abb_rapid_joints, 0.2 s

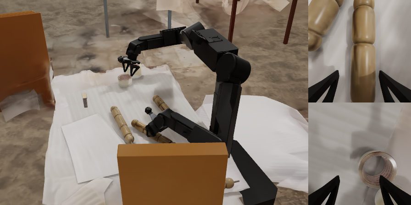R joints 22 63 -19 -94 -62 25 67, 302 -506 107, 31 10 -95, 35 -94 1, 67. L joints 31 -34 -65 110 41 0 -62, 334 44 50, 24 -45 -86, -89 -45 -1, 69. Camera 823 1425 1239, -28 -78 -56, -94 34 0
T_ROB_R: MoveAbsJ [22.4,63.0,-18.9,-94.2,-62.2,25.2,67.1], vmax, fine, tool0;
T_ROB_R: g_MoveTo 66.8;
T_ROB_L: MoveAbsJ [30.8,-34.1,-64.9,110.1,41.4,0.3,-61.8], vmax, fine, tool0;
T_ROB_L: g_MoveTo 68.9;

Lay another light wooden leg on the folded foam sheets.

T_ROB_R: g_MoveTo 68.0;
T_ROB_L: MoveAbsJ [30.0,-33.9,-65.5,108.7,41.4,-0.3,-60.6], vmax, fine, tool0;
T_ROB_L: g_MoveTo 70.3;
